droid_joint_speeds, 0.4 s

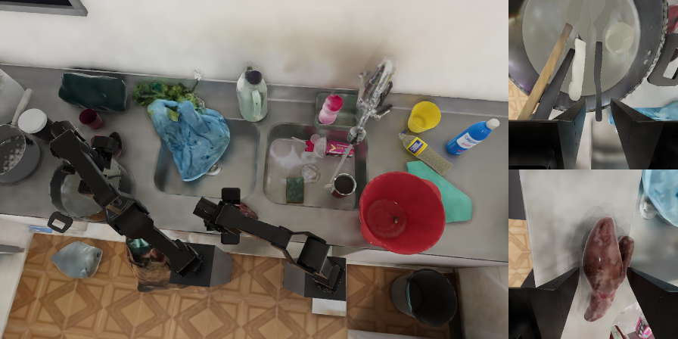R joints 69 111 75 -46 17 -27, 185 107 170, 33 2 -94, 94 8 33, 57. L joints 48 114 111 -83 -3 -42, 255 525 293, 0 8 -100, 100 -1 0, 30. Camera -17 5 1240, 33 4 -94, 9 -100 -1

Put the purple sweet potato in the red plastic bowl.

[-0.02, 0.04, -0.03, 0.07, 0.00, 0.00, 0.33, 0.00, 0.00, 0.00, 0.00, 0.00, 0.00, 0.65]
